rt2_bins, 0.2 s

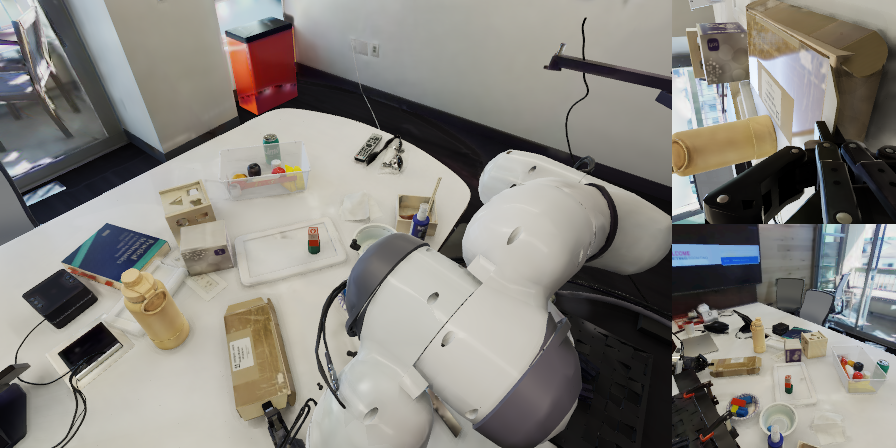R 310 399 54, 87 -35 -35, -31 18 -93, 3. Camera 34 516 904, 42 -55 -72, -80 -61 0

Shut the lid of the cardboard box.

0 128 128 128 127 128 128 254
